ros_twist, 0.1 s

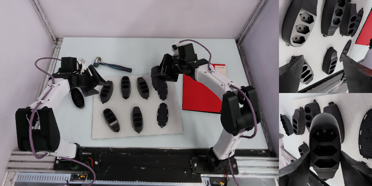R 387 -61 146, 41 62 -67, 5 -75 -66, 52. L 329 218 128, 47 -50 -73, 27 -71 65, 68. Camera -160 21 945, 49 1 -87, 2 -100 0

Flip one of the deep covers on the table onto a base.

right_twist: {linear: {x: 0.036, y: -0.042, z: -0.015}, angular: {x: -1.28, y: -0.05, z: 0.04}}
right_gripper: {position: 0.012}
left_twist: {linear: {x: 0.012, y: 0.240, z: -0.026}, angular: {x: 1.27, y: 0.27, z: 0.32}}
left_gripper: {position: 0.068}
